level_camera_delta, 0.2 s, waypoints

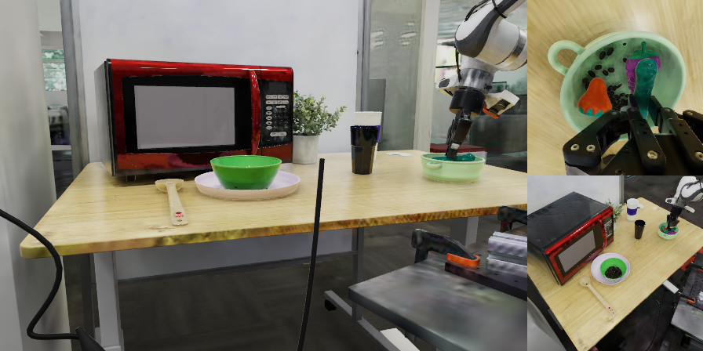R 488 155 1038, -28 94 -20, -22 -27 -94, 21. Camera 219, 0 20 98, 100 0 0

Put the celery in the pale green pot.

R504525517504502500480
